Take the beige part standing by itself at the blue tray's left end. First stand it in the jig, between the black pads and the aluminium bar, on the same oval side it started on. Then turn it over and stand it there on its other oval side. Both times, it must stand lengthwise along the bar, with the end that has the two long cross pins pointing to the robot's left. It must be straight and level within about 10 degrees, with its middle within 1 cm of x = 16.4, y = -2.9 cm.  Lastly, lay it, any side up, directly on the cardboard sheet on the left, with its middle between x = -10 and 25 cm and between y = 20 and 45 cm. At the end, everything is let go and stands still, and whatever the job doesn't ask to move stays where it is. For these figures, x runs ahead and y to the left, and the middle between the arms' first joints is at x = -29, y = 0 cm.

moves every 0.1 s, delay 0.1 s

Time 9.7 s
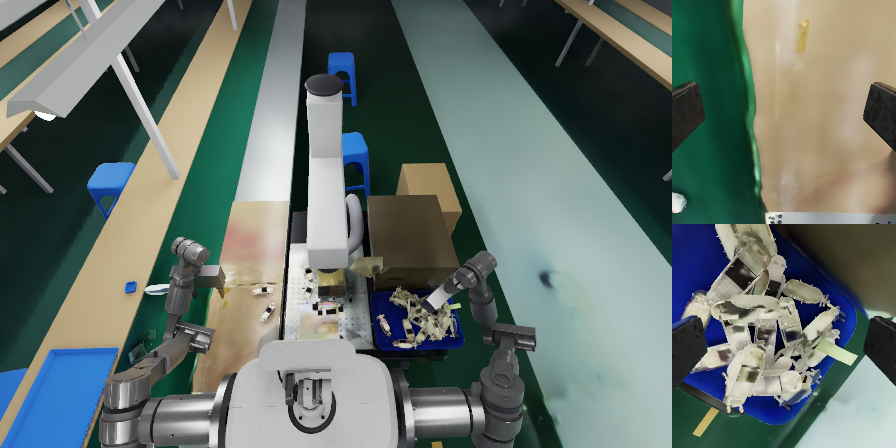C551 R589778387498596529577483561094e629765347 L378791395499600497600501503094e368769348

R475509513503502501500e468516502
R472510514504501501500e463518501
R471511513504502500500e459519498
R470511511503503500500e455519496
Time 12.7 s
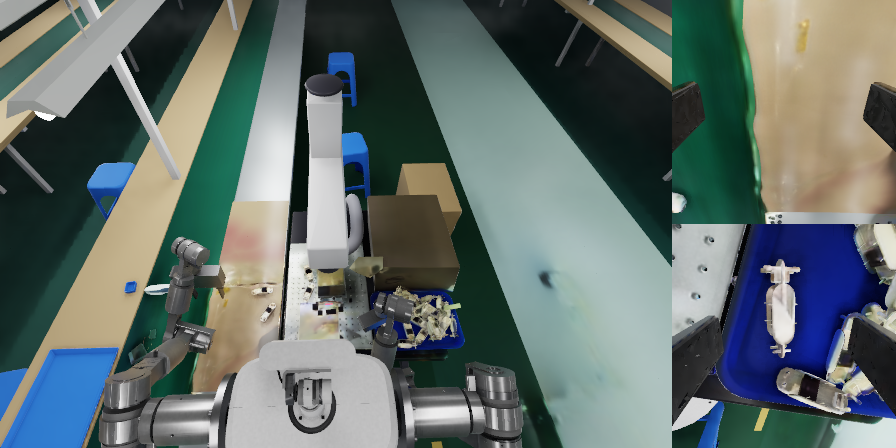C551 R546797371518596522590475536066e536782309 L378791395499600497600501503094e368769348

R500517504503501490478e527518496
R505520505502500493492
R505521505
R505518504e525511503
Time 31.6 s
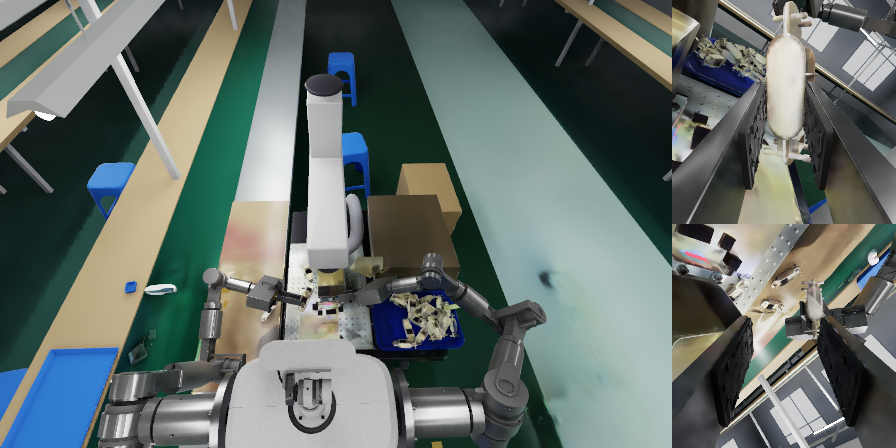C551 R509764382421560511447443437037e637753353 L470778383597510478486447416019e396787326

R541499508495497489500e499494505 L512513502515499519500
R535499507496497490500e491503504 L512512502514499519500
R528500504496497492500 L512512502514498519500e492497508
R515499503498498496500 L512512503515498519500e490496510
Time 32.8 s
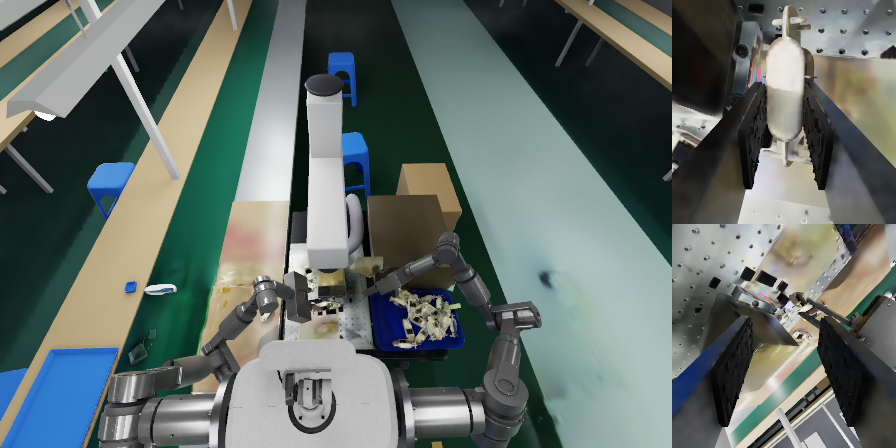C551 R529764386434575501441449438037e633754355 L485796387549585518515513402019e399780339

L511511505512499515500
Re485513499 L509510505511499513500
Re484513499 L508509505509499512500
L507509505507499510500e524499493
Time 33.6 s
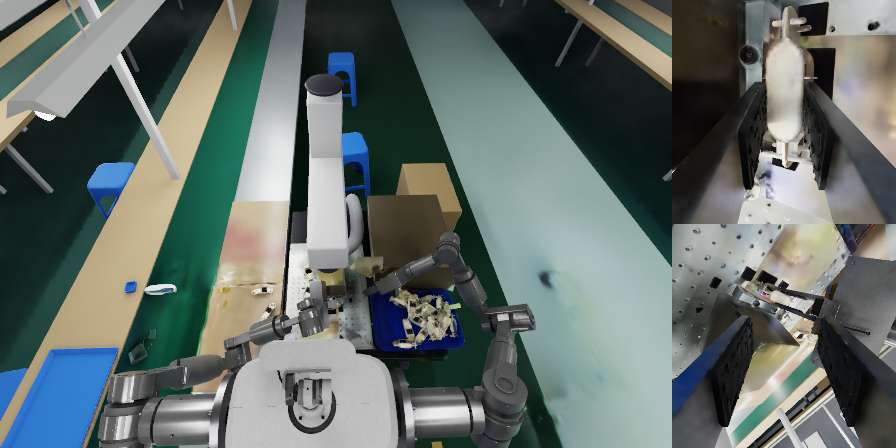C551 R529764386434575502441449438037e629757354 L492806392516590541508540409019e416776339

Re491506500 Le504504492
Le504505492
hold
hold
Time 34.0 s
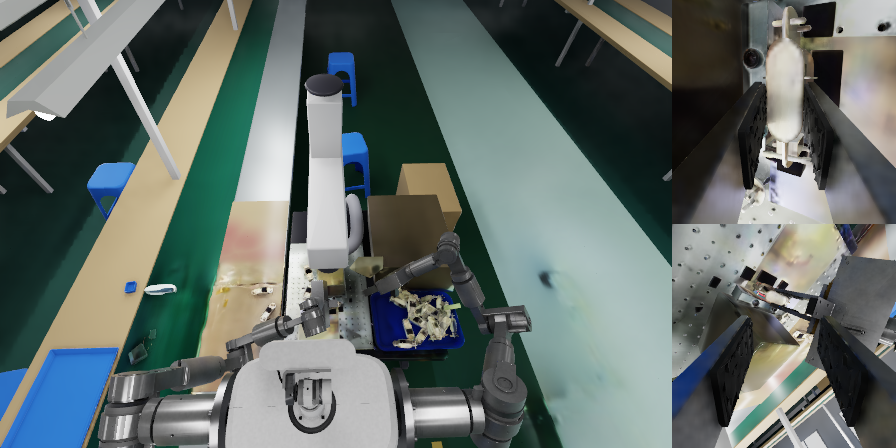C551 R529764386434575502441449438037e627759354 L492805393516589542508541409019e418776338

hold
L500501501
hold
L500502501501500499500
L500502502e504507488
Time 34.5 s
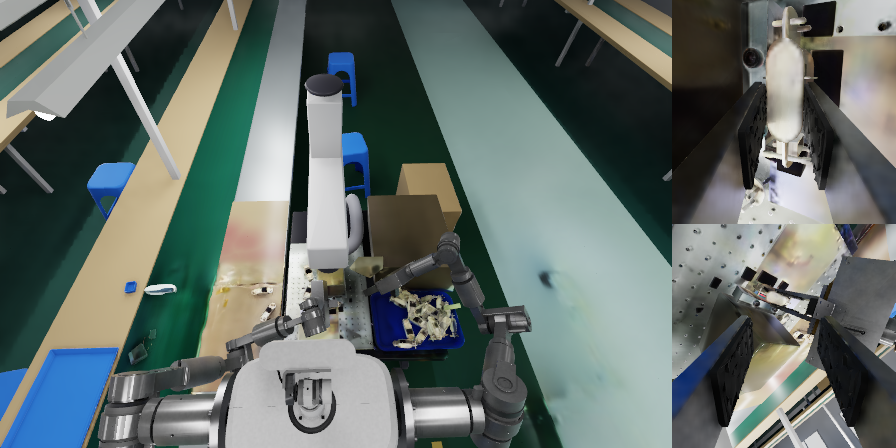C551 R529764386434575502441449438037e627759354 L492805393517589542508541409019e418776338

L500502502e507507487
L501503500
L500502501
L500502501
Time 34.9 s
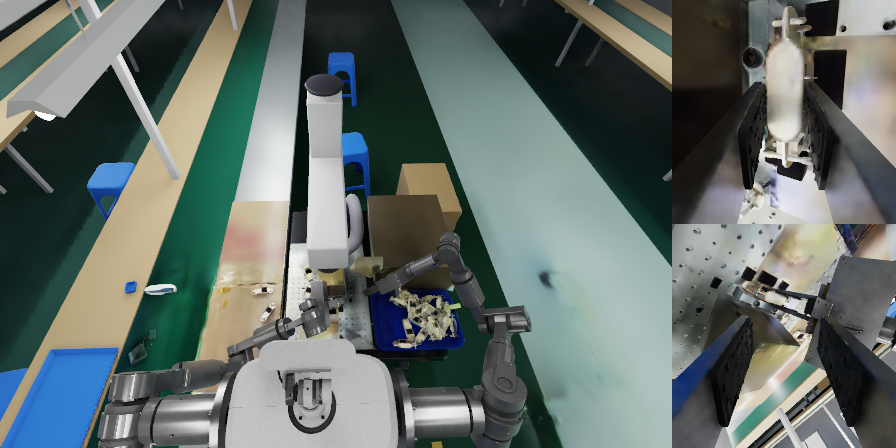C551 R529764386434575502441449438037e627759354 L492806393517589542508542409019e419779335

L500502501
L500502501e504504492
L500503500e504505491
L500503500
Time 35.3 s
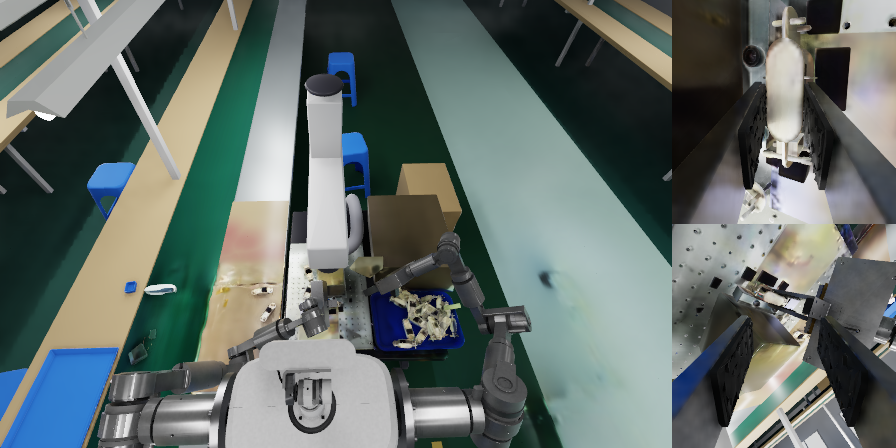C551 R529764386434575502441449438037e627759354 L492807394517589543508542410019e420779333

L500503501
L500502500
L500502500
L500503501
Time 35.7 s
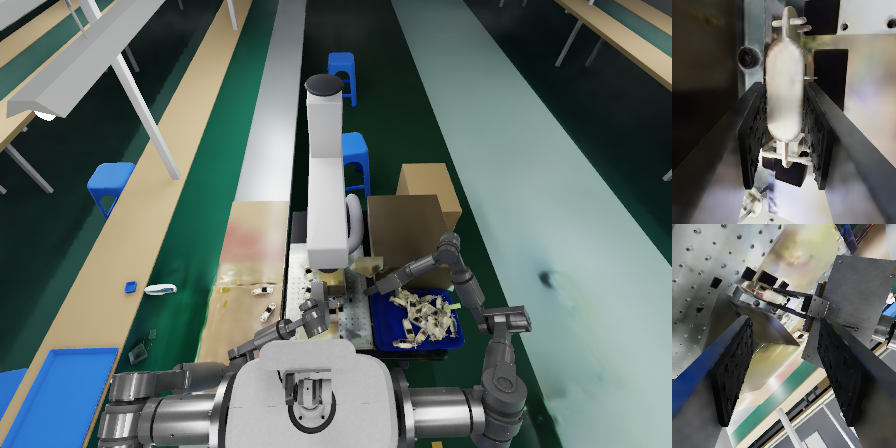C551 R529764386434575502441449438037e627759354 L492808394517589542508542409019e420780332

L500503501e502503493
L500503500e503504493
L501503499
L500502500
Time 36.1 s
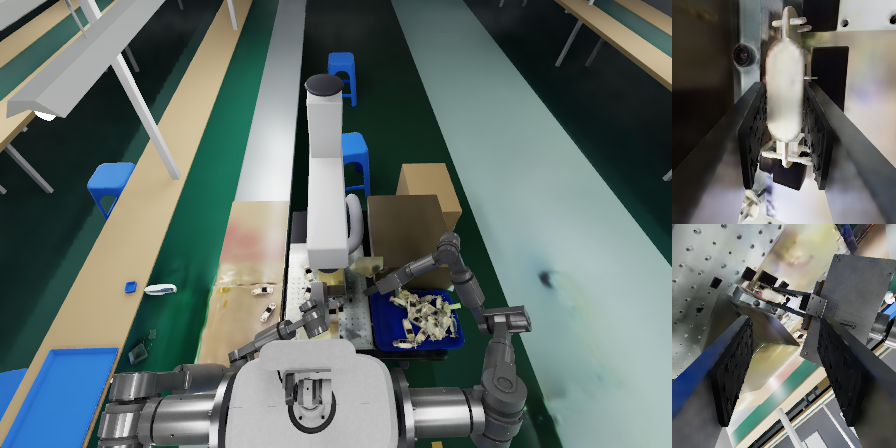C551 R529764386434575502441449438037e627759354 L492809394517589542508542409019e421781331

L500502500
L500503500
L500500500
L500500500
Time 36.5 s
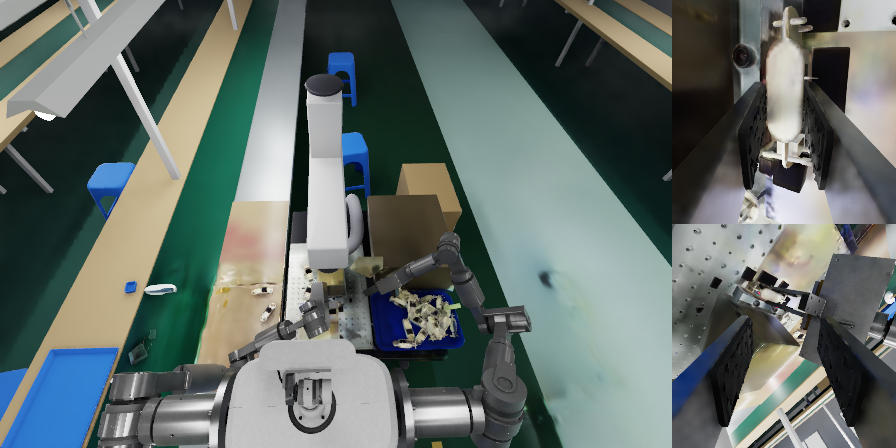C551 R529764386434575502441449438037e627759354 L492809394517589543508542410019e421781331

hold
hold
L500501500500500500515
L500500500500500500515
L500500500500500500505
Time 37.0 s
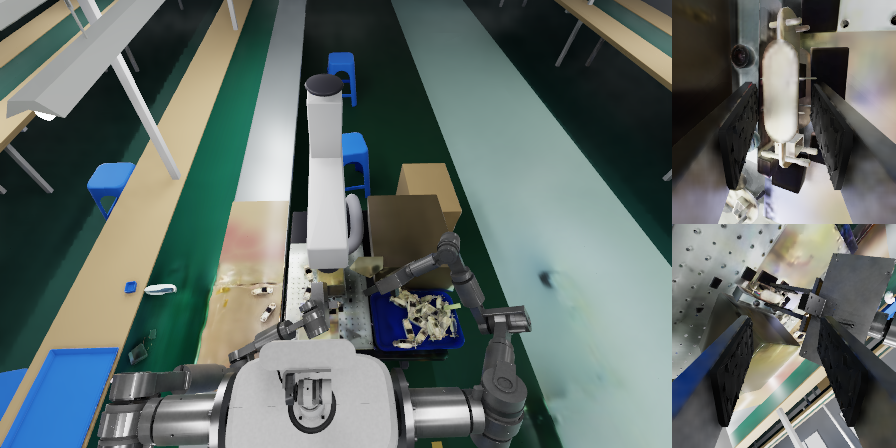C551 R529764386434575502441449438037e627759354 L492809394517589543508542410032e421781330

hold
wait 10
L500500500500500500495
L500500500500500500495
L500500500500500500494
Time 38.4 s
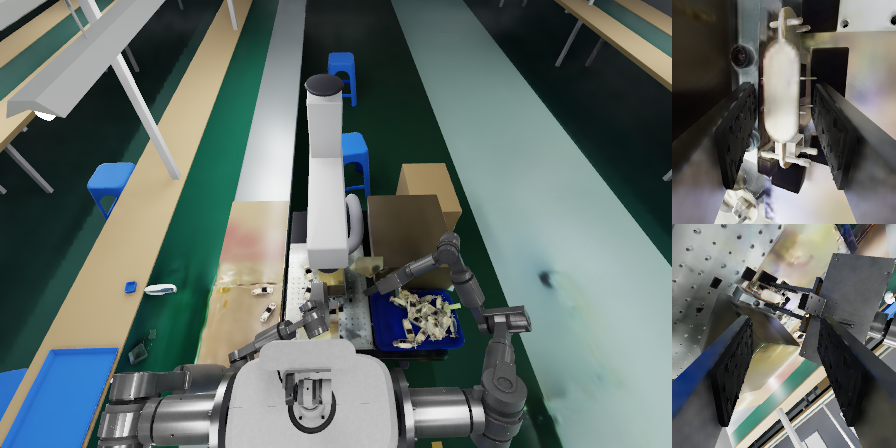C551 R529764386434575502441449438037e627759354 L492809394517589543508542410031e421781330

L500500500500500500494
L500500500500500500494
L500500500500500500494
L500500500500500500494
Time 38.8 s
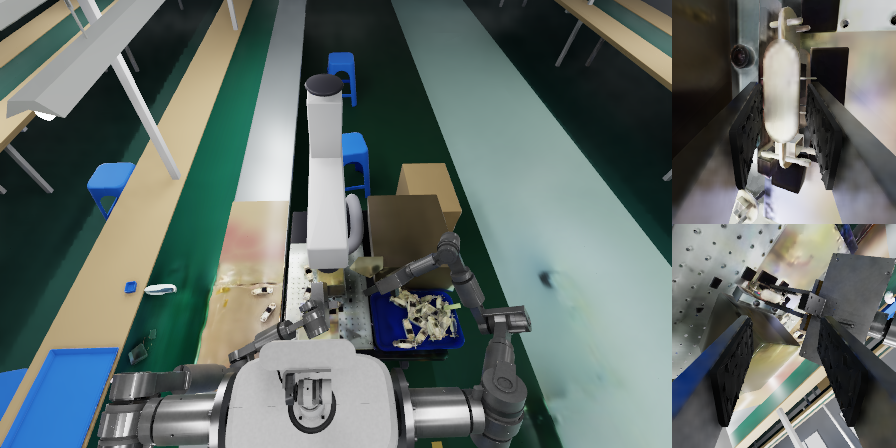C551 R529764386434575502441449438037e627759354 L492809394517589543508542410022e421781330

L500500500500500500494
L500500500500500500494
L500500500500500500495
L500500500500500500495
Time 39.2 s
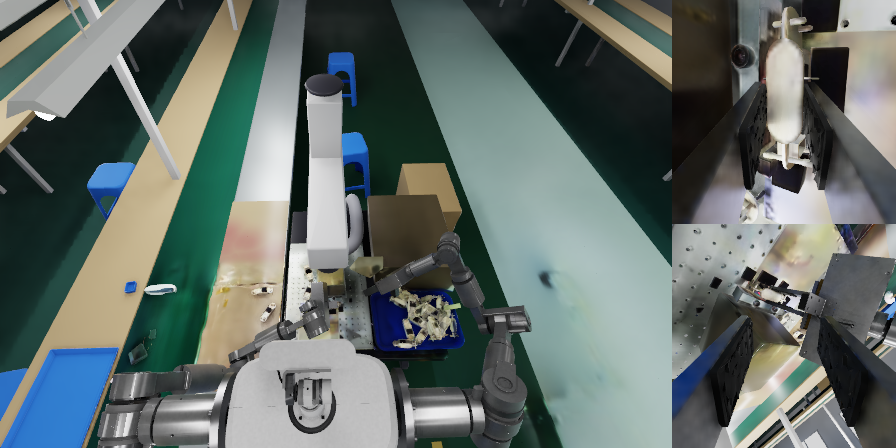C551 R529764386434575502441449438037e627759354 L492809394517589543508542410019e421781330

L500500500500500500507
hold
hold
hold
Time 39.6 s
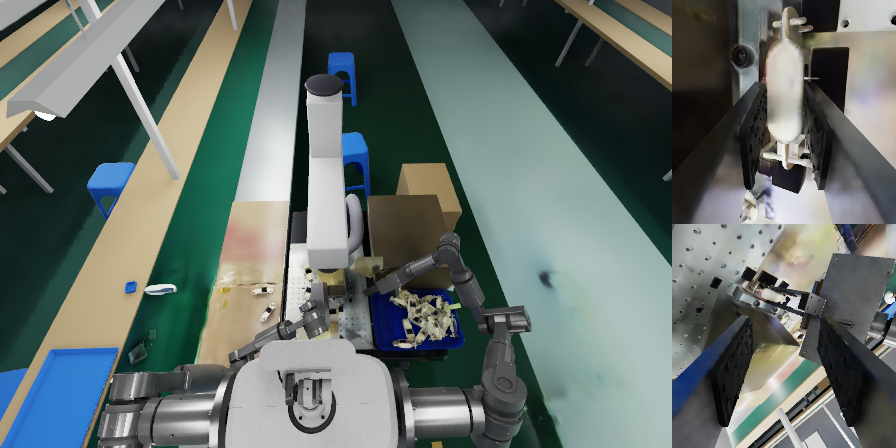C551 R529764386434575502441449438037e627759354 L492809394517589543508542410019e421781331

L500493499
L500485497
L497480490499502500500
L495477485499503499500
L482484490496510498500
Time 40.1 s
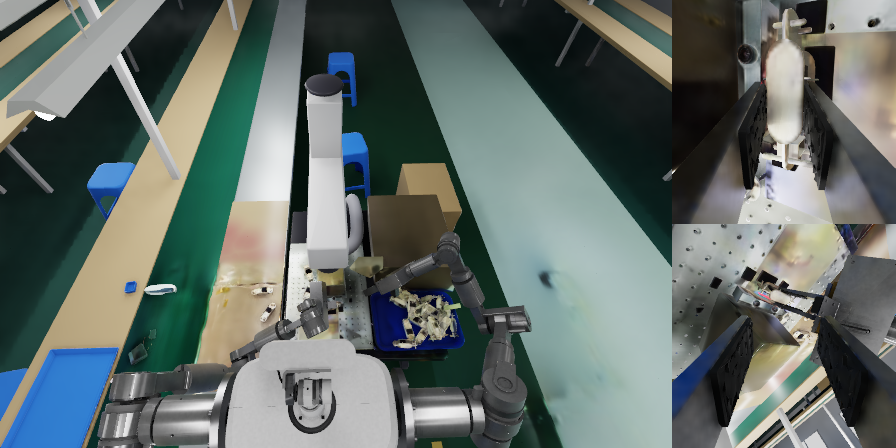C551 R529764386434575502441449438037e627759354 L491804390518589541507541409019e421780332

L470491495493517498500
L463496499492519497500
L461497502491521497500
L458498503491521497500e445490527
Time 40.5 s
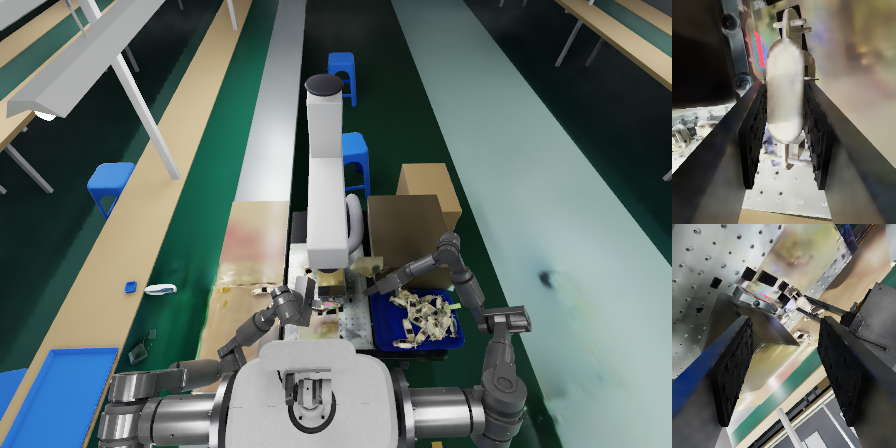C551 R529764386434575502441449438037e627759354 L479800387531592525483531406019e409780336

L458499503492521497500e442487527
L453499504494522498500
L450499503495523498500
L447500502498523497500
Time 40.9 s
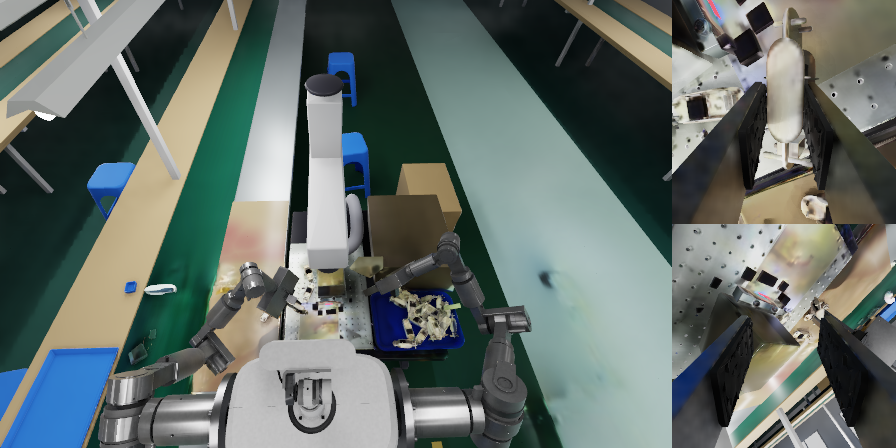C551 R529764386434575502441449438037e627759354 L457799388540592499449522417019e383775345

L445500502501522497500
L445501501504521498500
L444501501506520498500
L445503499507519498500
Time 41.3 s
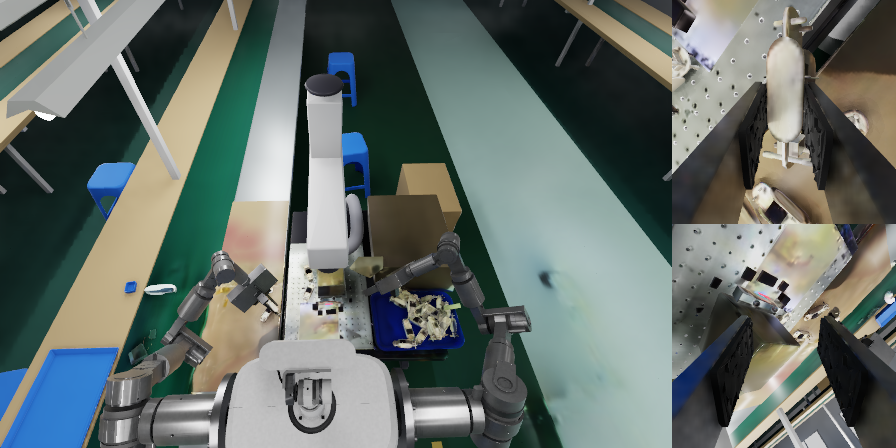C551 R529764386434575502441449438037e627759354 L436800387541591491427527437019e364771345

L447505499508518498500
L453510499507515498500
L459514499506513498500
L469519499505510499500
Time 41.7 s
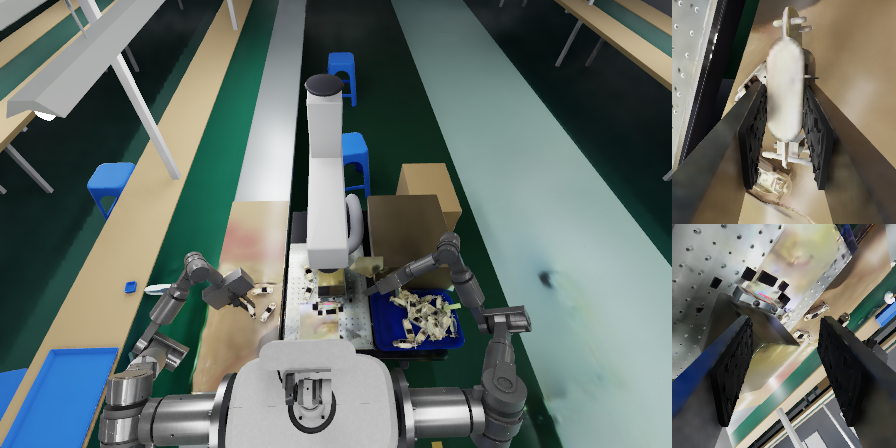C551 R529764386434575502441449438037e627759354 L415802387542590490414536463019e347769338

L477523499503507499500
L486522499502505500500
L492520499
L496515500
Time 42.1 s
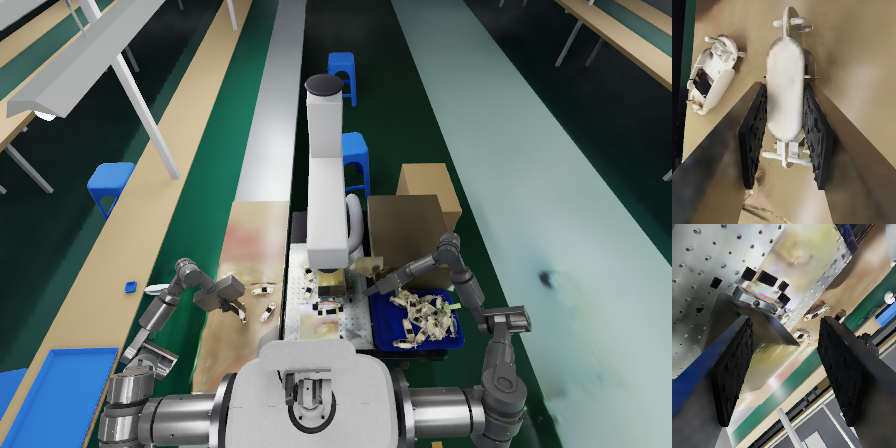C551 R529764386434575502441449438037e627759354 L406812386542590490412538473019e340770332

L498511500
L500505500
hold
hold
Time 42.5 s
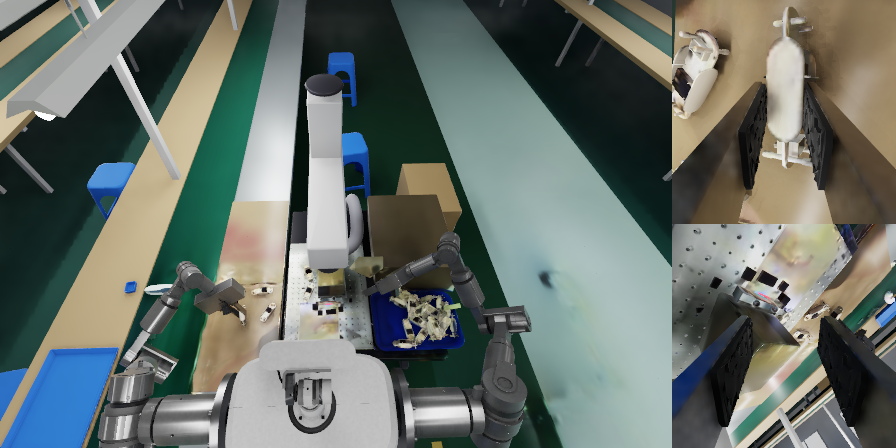C551 R529764386434575502441449438037e627759354 L406815386542590490412538473019e340771330

hold
L500501500
L500502500
L500502500
L500503500
L500503500
L500502500
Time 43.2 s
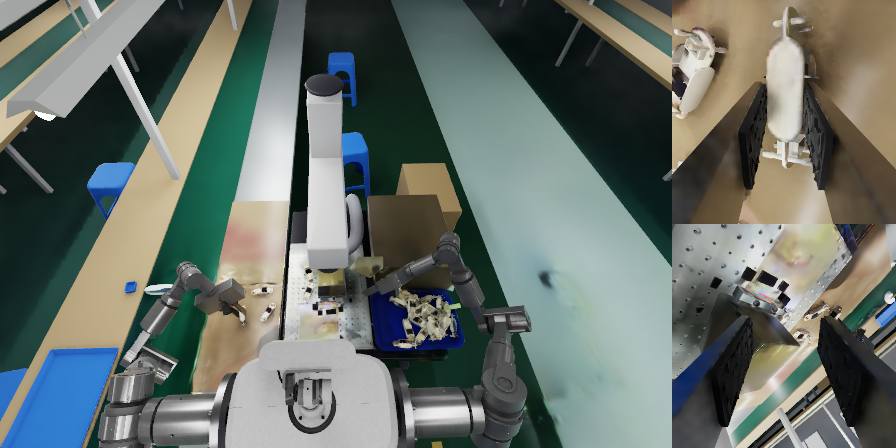C551 R529764386434575502441449438037e627759354 L405816386542590490411538473019e340771330

L500502500
L500503500
L500503500
L500502500
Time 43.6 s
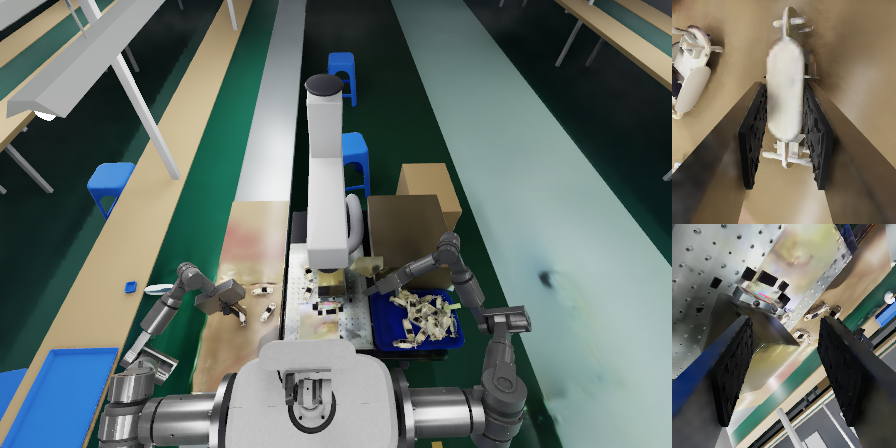C551 R529764386434575502441449438037e627759354 L405817386542590490411538473019e340771330

L500502500
L500503499
L500503499
L500500500
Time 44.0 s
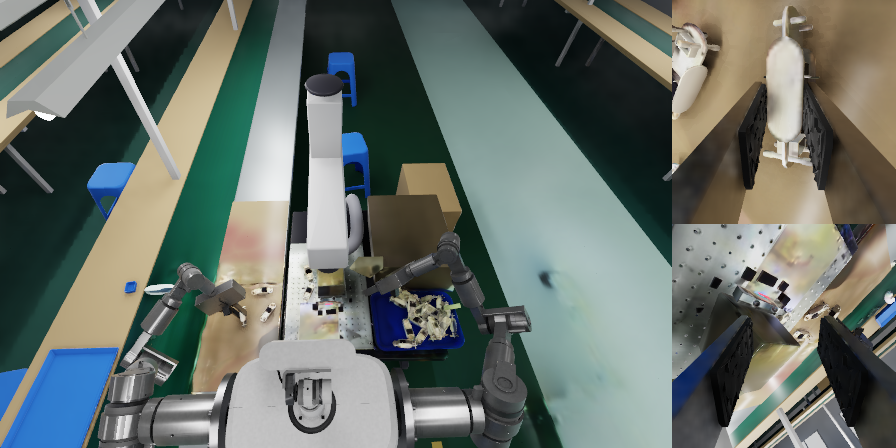C551 R529764386434575502441449438037e627759354 L406818387542590491412538473019e340772329

L500500500
hold
hold
L500501500500500500514
L500500500500500500512
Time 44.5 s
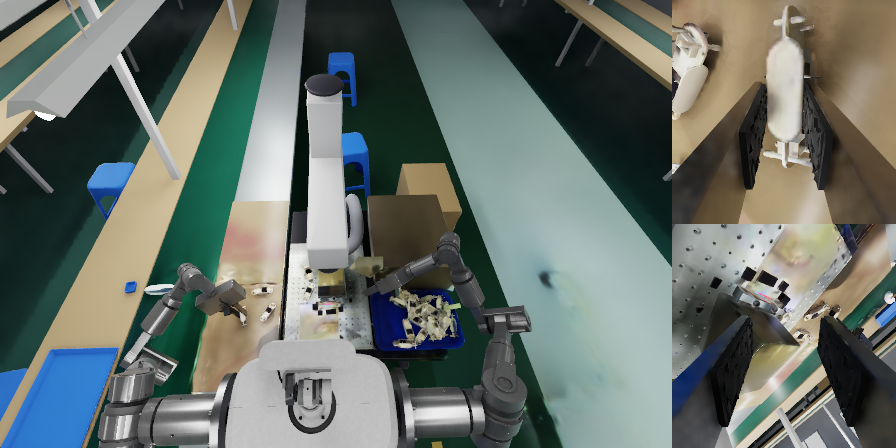C551 R529764386434575502441449438037e627759354 L406818387542590491412538473024e340772329

hold
hold
hold
hold
L497493501500500500507
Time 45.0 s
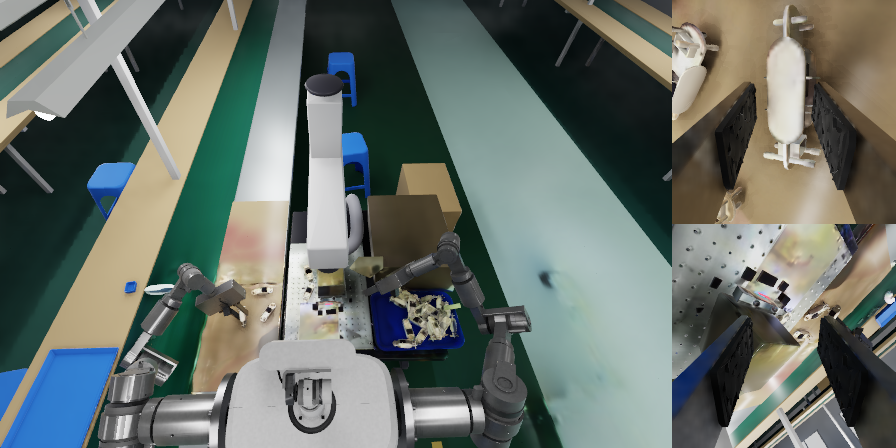C551 R529764386434575502441449438037e627759354 L406818386542590491412538473031e340771329

L494486502500500500507
L492478502500500500510
L490473502500500500508
L491473503
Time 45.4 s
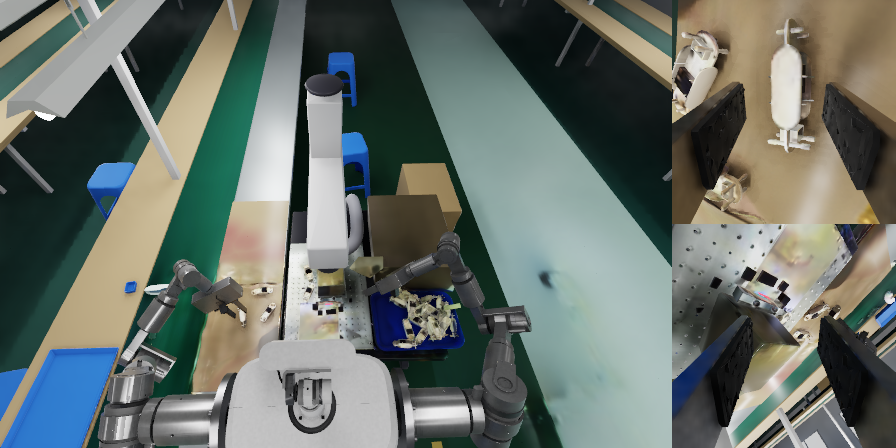C551 R529764386434575502441449438037e627759354 L403810386542590490411538473046e338768331

L492475503
L494479502
L495483502
L497491501
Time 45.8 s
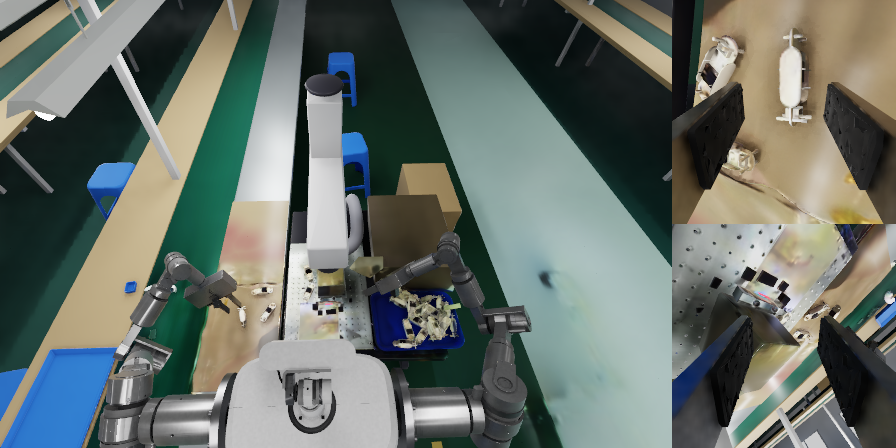C551 R529764386434575502441449438037e627759354 L400802387542590490411538473046e336765334

L499497501
hold
hold
hold
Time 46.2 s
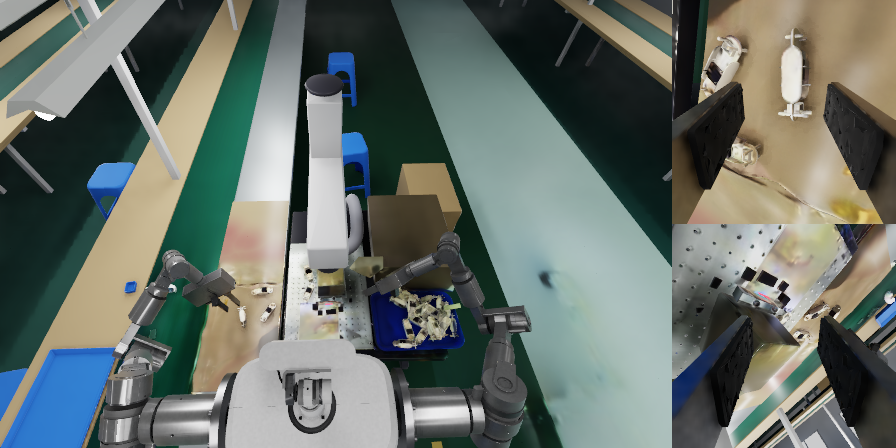C551 R529764386434575502441449438037e627759354 L399800387542590490411538473046e335763335

hold
hold
hold
hold
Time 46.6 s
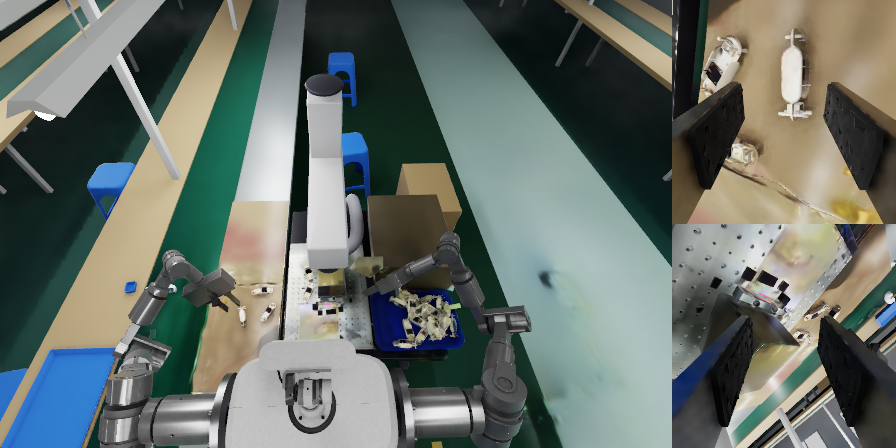C551 R529764386434575502441449438037e627759354 L399800387542590490411538473046e335763335

hold
hold
hold
hold
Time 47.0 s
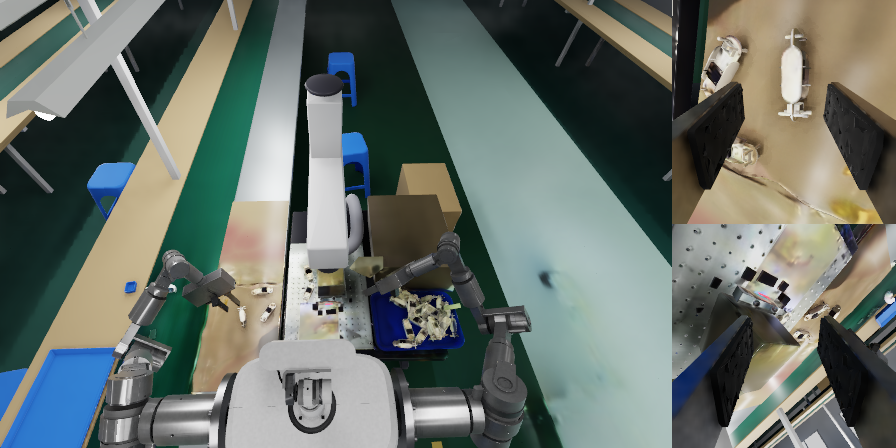C551 R529764386434575502441449438037e627759354 L399800387542590490411538473046e335763335

hold
hold
hold
hold
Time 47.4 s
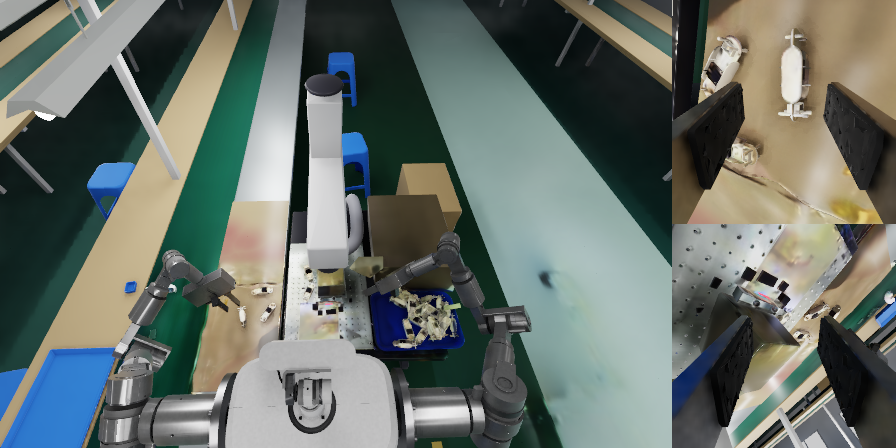C551 R529764386434575502441449438037e627759354 L399800387542590490411538473046e335763335

done
